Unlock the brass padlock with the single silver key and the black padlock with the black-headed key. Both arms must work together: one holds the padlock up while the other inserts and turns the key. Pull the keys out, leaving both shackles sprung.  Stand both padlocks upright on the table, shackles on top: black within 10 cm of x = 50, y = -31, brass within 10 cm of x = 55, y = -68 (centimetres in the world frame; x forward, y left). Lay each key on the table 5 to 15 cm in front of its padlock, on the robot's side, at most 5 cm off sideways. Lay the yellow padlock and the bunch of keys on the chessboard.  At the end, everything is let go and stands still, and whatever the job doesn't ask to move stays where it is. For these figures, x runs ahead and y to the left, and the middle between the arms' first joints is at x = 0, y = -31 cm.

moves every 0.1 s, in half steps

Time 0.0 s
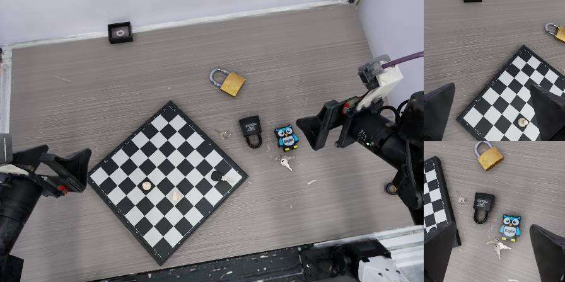C574 R553633303452549573588521543087 L430628284513533593598483493087

R499526490487498492471
R498552482473494484471
R496574474462492473479
R494580473457488468500
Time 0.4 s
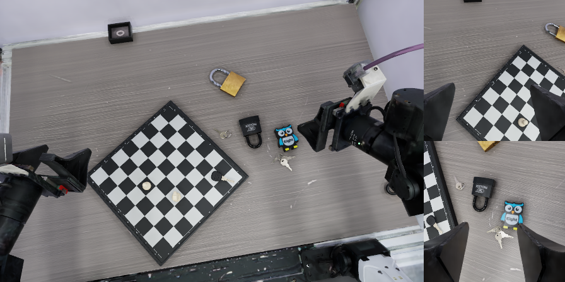C574 R553641301454562564588523542058 L430628284513533593598483493087

R496570472461486463500
R502562471464484463500
R504562471466484460500
R506564469466482460500
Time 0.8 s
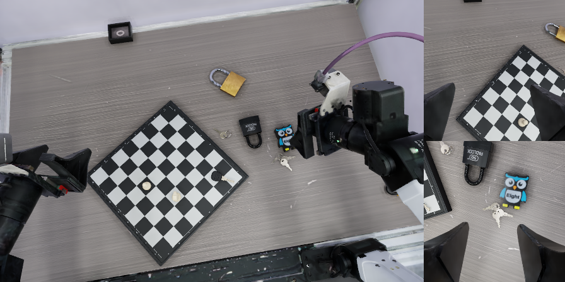C574 R551653296462581545588517544058 L430628284513533593598483493087

R504564471466480460500
R504562473466478460500
R506560473468478458500
R507558475470476458500
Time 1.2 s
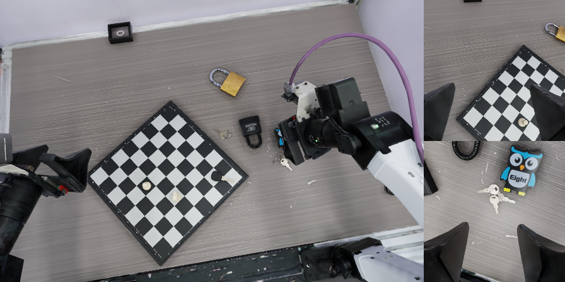C574 R550665292473593525586511550058 L430628284513533593598483493087

R507536481479482469500
R508532483482482472500
R508524487484484474500
R505526489484482474500
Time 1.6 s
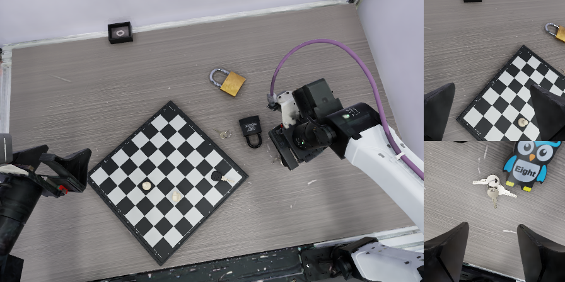C574 R551672289484598513583507555058 L430628284513533593598483493087

R505518491487484480500
R507514489487486482500
R507508491490488483500
R505508493492488483500
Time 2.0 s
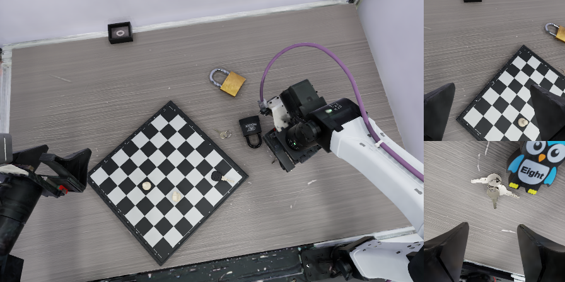C574 R551675288490599506581505559058 L430628284513533593598483493087

R503512492490488483500
R505510489490488483500
R505508491490488485500
R505506493492488485500
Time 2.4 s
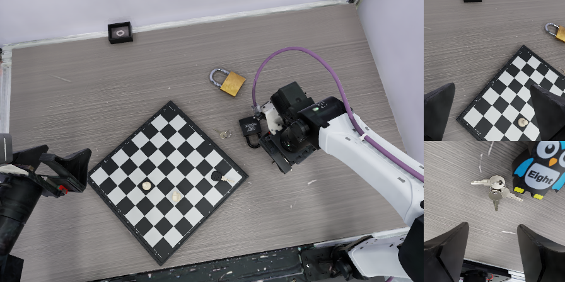C574 R550679287495600501579503562058 L430628284513533593598483493087

R505502495494490489500
R506496497497492490500
R506492497497494492500
R506490497497494492500
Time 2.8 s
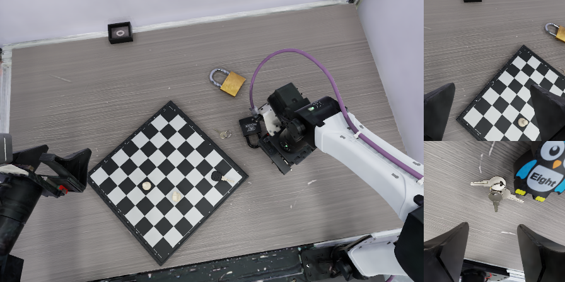C574 R550679287497600500578502563058 L430628284513533593598483493087

R506490497497494494500
R504492497497494494500
R504494497497494494500
R504496497497496496500
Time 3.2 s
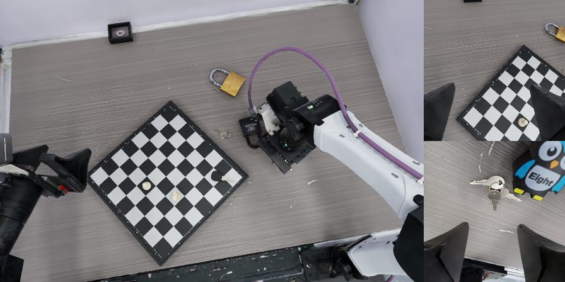C574 R550678287499600500576501564058 L430628284513533593598483493087

R503498495
R504500497
hold
hold
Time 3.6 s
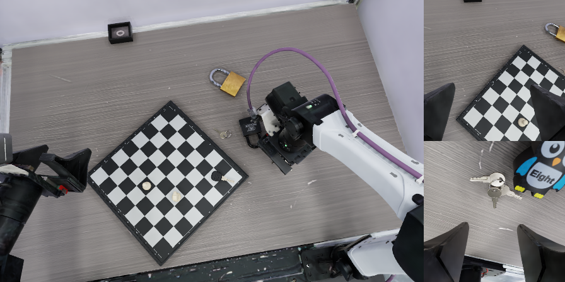C574 R551678287500600498576501565058 L430628284513533593598483493087

hold
R498518502502502500471
R499532504502500500471
R500544502500500500480
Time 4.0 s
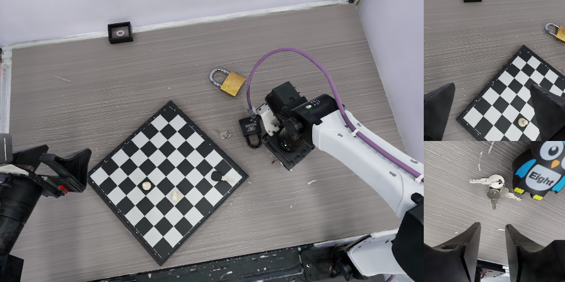C574 R551679287500600499576501565031 L430628284513533593598483493087

R502550500
R502544498
R500536500
R500530502
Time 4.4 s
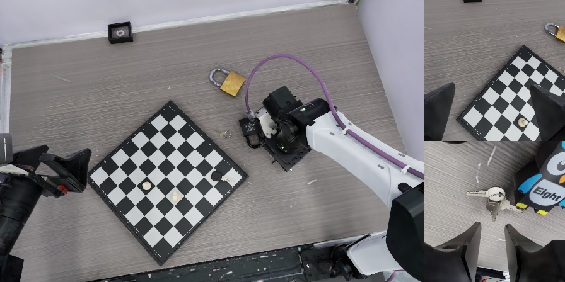C574 R551684287500600498576501565030 L430628284513533593598483493087

R500530500
R502532498
R501532496
R501526496
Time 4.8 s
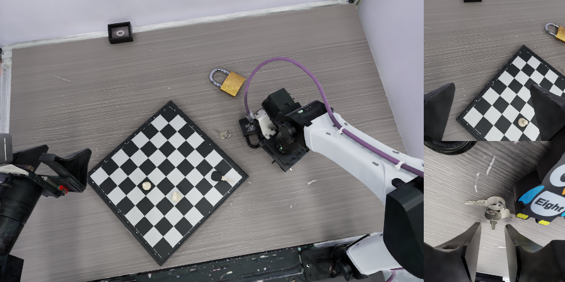C574 R551687287500600498576501566030 L430628284513533593598483493087

R502520498
R501514496
R503514495
R503512494
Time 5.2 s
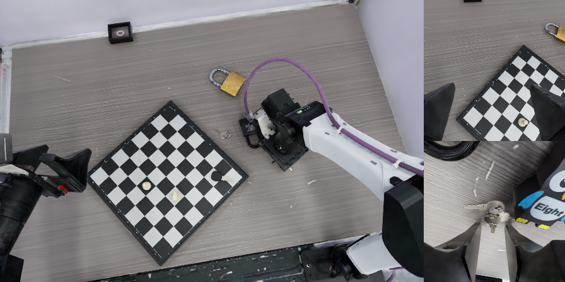C574 R550688288500600499576501566030 L430628284513533593598483493087

R505512493
R503510494
R501506496
R502506498
R501508496
R502506498
R502506498
R501506496
R502506498
R502506498
R502506498
R501506496
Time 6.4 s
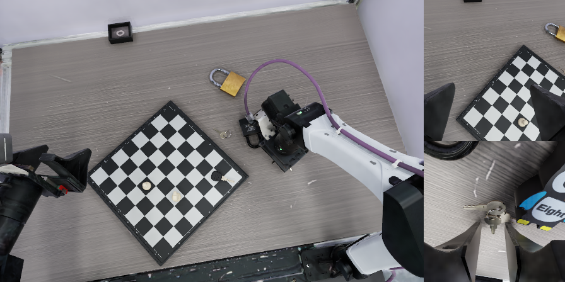C574 R551689287500600499576501566030 L430628284513533593598483493087

R501506496500502500470
R502506498500500500470
R501506496498500500480
R497506494498502502493
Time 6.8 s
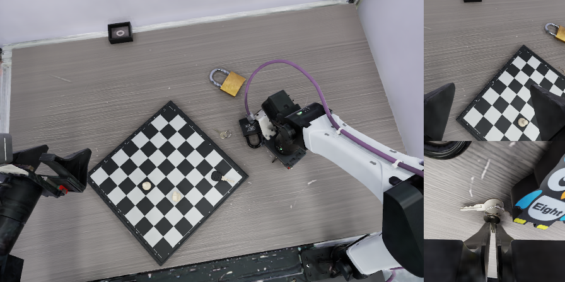C574 R551689288502600500576499566008 L430628284513533593598483493087

R497506494498500502493
R497506494498500502493
R497506494
R497506494
R497506494
R497506494
R497506494
R497506494
R497506494
R497506494
R497506494
R497506494
R497506494
R497506494
R497506494
R497480492
R497454490
R487408480498490502493
R475364469499478504493
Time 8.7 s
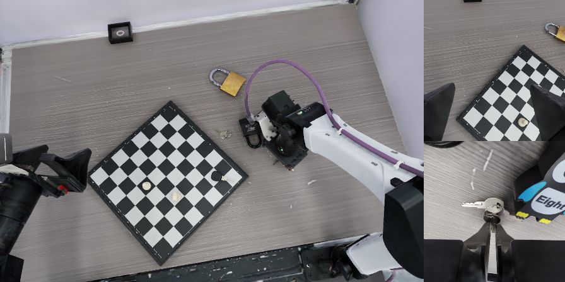C574 R552686286503600497575500567008 L430628284513533593598483493087

R443338466503466506493
R447370471503472506493
R440384458498468502493
R444420457494472499493
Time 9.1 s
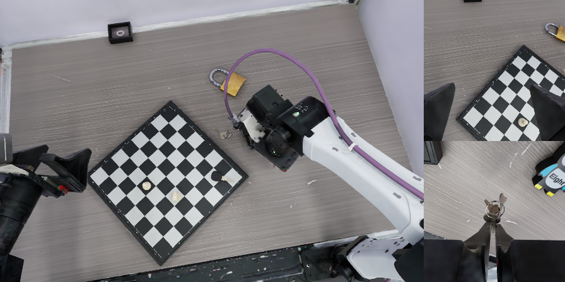C574 R542668283499600501563500578008 L430628284513533593598483493087

R429428466494472499493
R414440478496472501493
R437460485495480497493
R440472490495482497493
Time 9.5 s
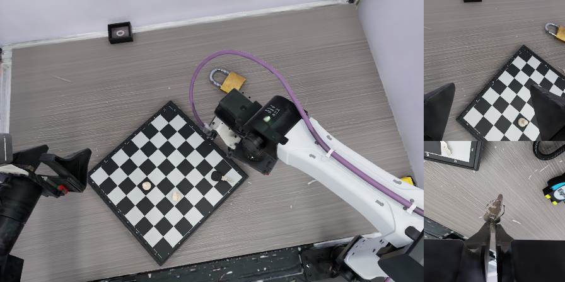C574 R529662281500600500551500586008 L430628284513533593598483493087

R435476497498480498493
R417474501498476500493
R428478502500480502493
R430484506500478500493
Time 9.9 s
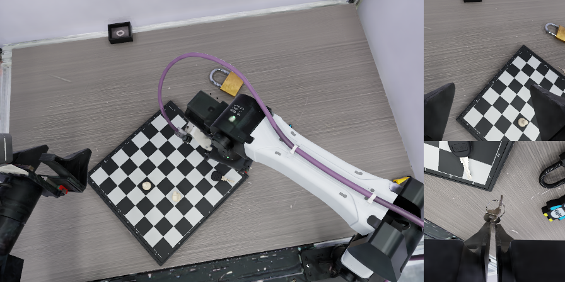C574 R517662282500600500541500591007 L430628284513533593598483493087

R435488509498478500493
R420492517498474500493
R433492513498478500493
R437498511498476500493
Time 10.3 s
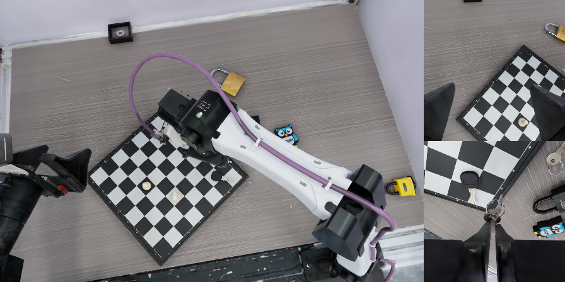C574 R506665285500600500532500595007 L430628284513533593598483493087

R441502512498474500493
R430506520500472500493
R441504514500476500493
R455512510498480500493
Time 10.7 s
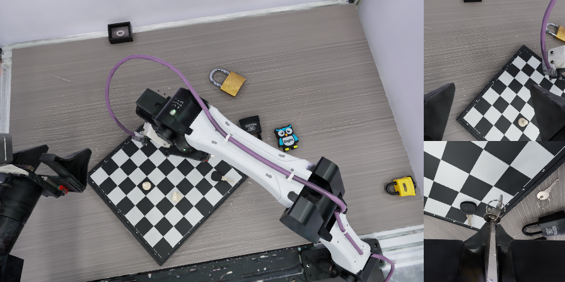C574 R495670289500600500521500598007 L430628284513533593598483493087

R472514504498486498493
R475512508498488500493
R473512510500490502493
R475508508500492502493
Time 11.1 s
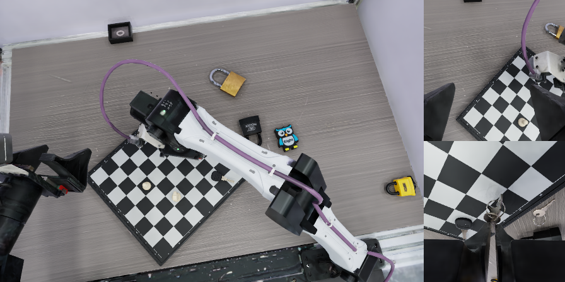C574 R492675291502600499516501599007 L430628284513533593598483493087

R480498503500492502493
R484494500501494504493
R491492495
R495494495
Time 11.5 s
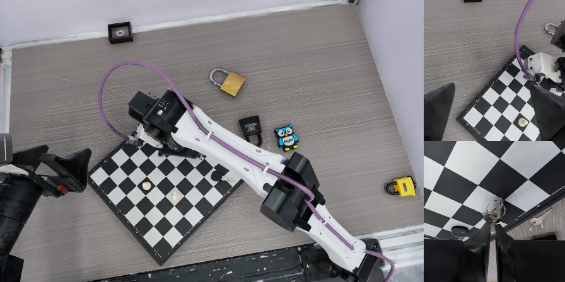C574 R491678292502600499515501599007 L430628284513533593598483493087

R499500492
R499502494
R499504494
R499504494
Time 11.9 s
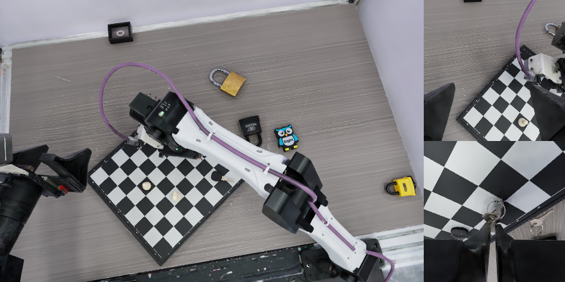C574 R491678292501600499514501599007 L430628284513533593598483493087

R499504494
R499504494
R499504494
R499504494
R499504494
R499502494
R499504494
R499504494
R499504494
R499504494
R499504494
R499502494
R499504494500498498527
R499502494500498498527
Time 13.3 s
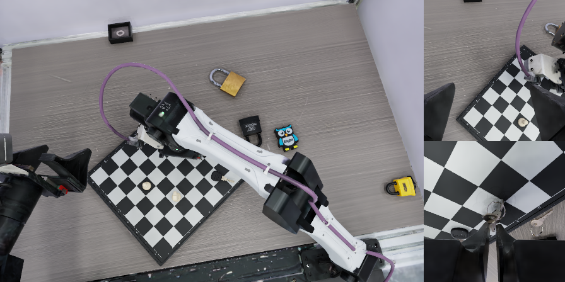C574 R491678292501600499514501599020 L430628284513533593598483493087

R499502494498498498524
R497496494
R495492497
R495490497
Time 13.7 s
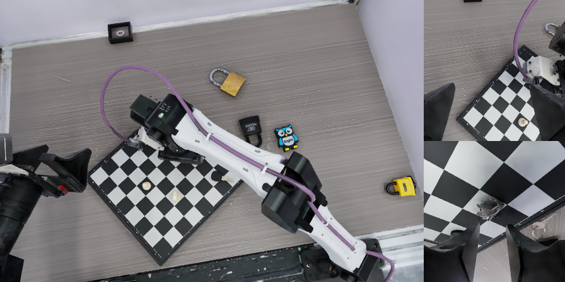C574 R491680292502600498514501599033 L430628284513533593598483493087

R498490498
R498490500
R500494500
R500494500
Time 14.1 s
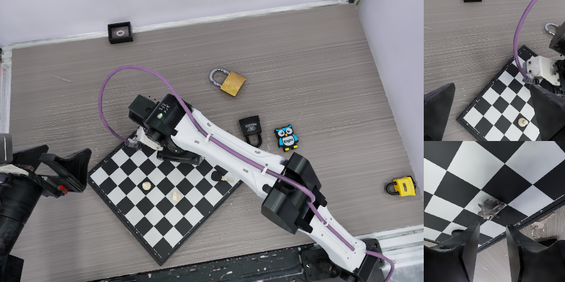C574 R490679292501600499513501599033 L430628284513533593598483493087

hold
hold
hold
R518484498
R536472495
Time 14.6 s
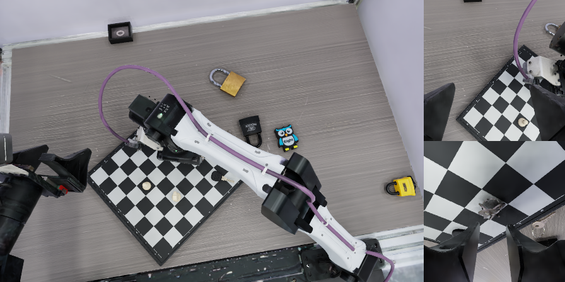C574 R491679291502600498513502599033 L430628284513533593598483493087

R565468491
R583456490504500499500
R589448498506500503500
R560456510509502507500
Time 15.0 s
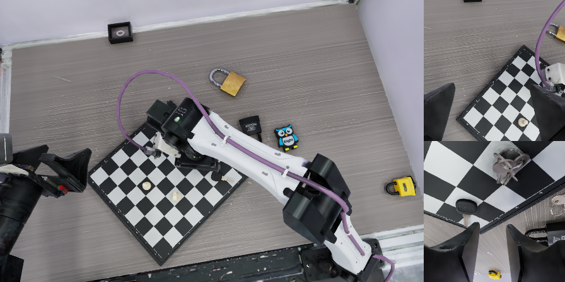C574 R504676286507600494512505599033 L430628284513533593598483493087

R560470510509500505500
R569484504508500501500
R590488495505500495500
R573482502508500497500
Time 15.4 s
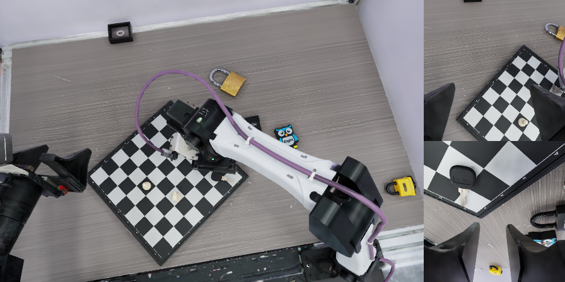C574 R514674284509599493512506599033 L430628284513533593598483493087

R570478508510500501540
R576482506510498499540
R595488499507498495531
R577488503507500495505
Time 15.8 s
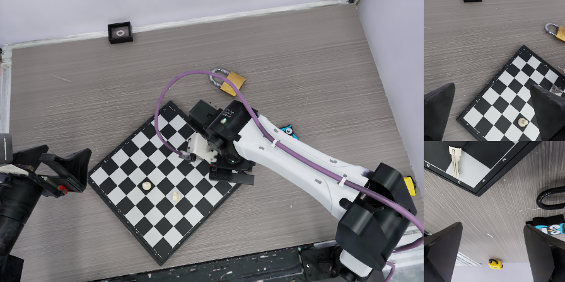C574 R525673283510599494512505599074 L430628284513533593598483493087

R576488506510498497500
R579490501509498495500
R598494492507498491500
R580490497507498493500
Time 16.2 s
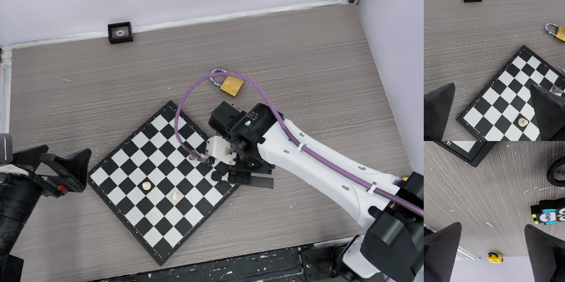C574 R536672282512599494512504599075 L430628284513533593598483493087

R581490501507498493500
R583494501507498493500
R600498492505498491500
R582496497505498491500
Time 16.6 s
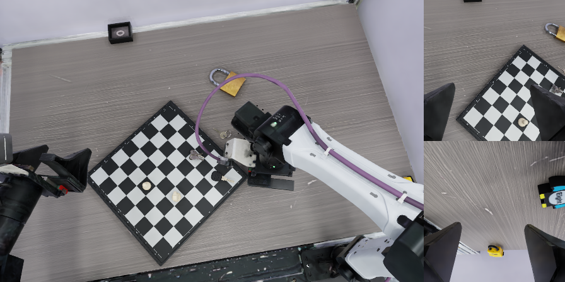C574 R547671280515599494512504599075 L430628284513533593598483493087

R582494497507496491500
R584496496507496491500
R603502486505496489500
R586498492505498489500
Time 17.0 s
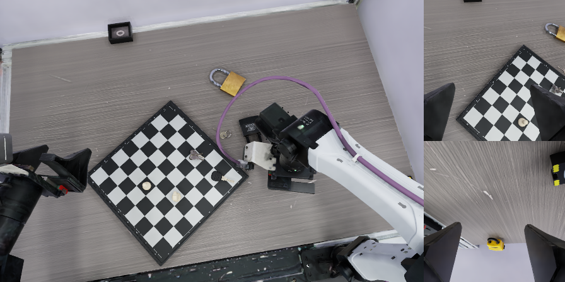C574 R559671279517598495512503599075 L430628284513533593598483493087

R584498494505496489500
R584500494505494489500
R601504484502494488500
R585500488505496489500
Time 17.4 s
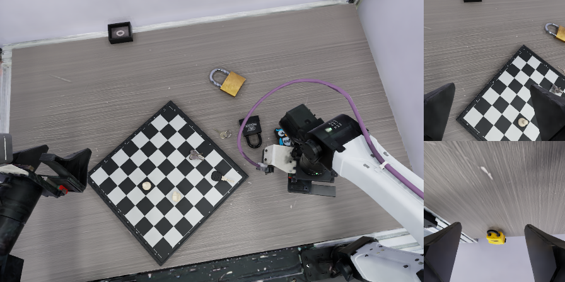C574 R570671277520598495512503599075 L430628284513533593598483493087

R584500492504494487500
R586502492502494488500
R601506486500494486500
R585504488502496488500
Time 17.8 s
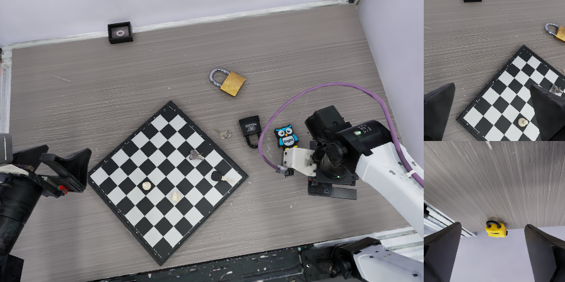C574 R580671276522597495512502599075 L430628284513533593598483493087

R583502488502492488500
R585504488502492486500
R599506484500494486500
R583504486500494486500
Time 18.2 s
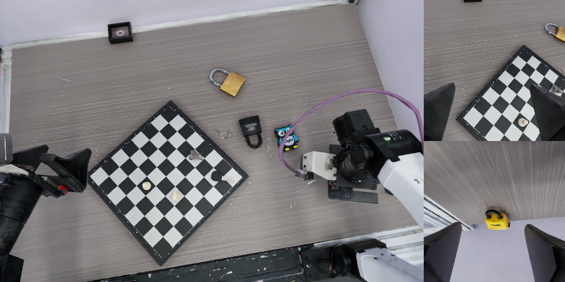C574 R592671274525597496512501599075 L430628284513533593598483493087

R581502489500492486500
R583504488500490486500
R593508483500492484500
R583506484500494484500
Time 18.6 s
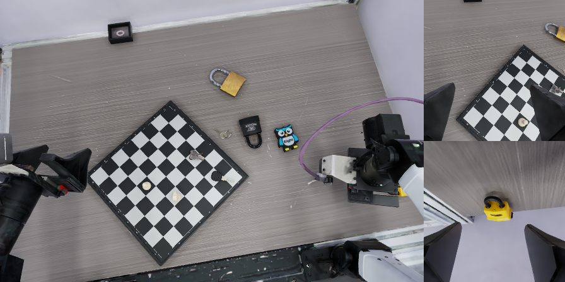C574 R605671272528596496513501599075 L430628284513533593598483493087

R569504488498490486500
R559504492498490488500
R557504490498492488500
R553504487498494488500
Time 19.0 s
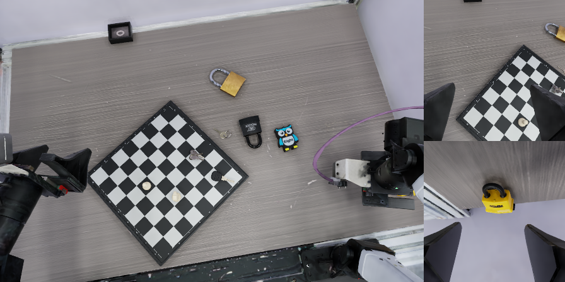C574 R613671271531595496510501600075 L430628284513533593598483493087

R543504490498494488500
R537506489499496490500
R533506489499498490500
R533504487499498490500
